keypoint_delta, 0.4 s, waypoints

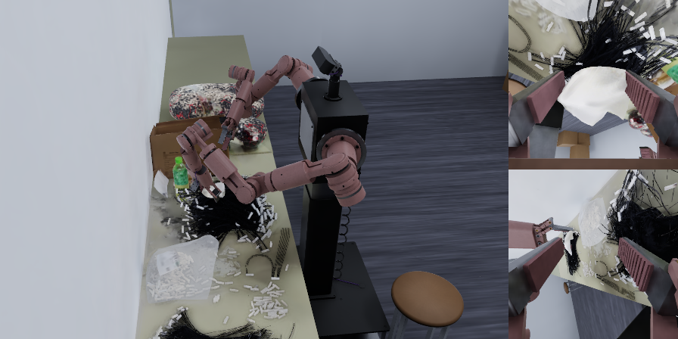R -128 1025 1672, -34 60 -72, 13 79 59, 62. L -166 1104 1446, 18 91 36, -76 -10 64, 67. Camera 1343, 0 56 83, 100 0 0

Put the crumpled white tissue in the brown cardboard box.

R509516464501477495507480472 L504494574522498485477483557
